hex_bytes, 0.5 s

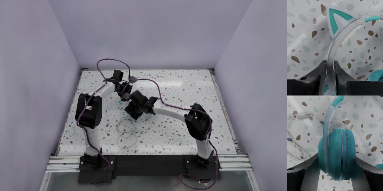R -55 873 437, -50 81 31, 53 0 85, 51. L -105 892 573, 48 83 29, 71 -17 -68, 13. Camera 965, 0 83 55, 100 0 0

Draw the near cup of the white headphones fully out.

7CB7F67D47FB7F87F1DCD80280C8007DE7FE7F2FFF
